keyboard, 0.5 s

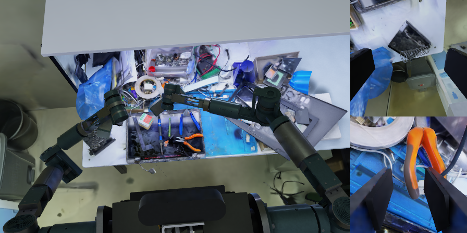R -46 1233 563, -3 85 53, 79 -30 53, 31. L -273 1109 383, -26 97 -1, -17 -5 -98, 73. Camera 1297, -1 94 35, 100 1 0

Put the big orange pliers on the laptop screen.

R> f22 w12 L> x1
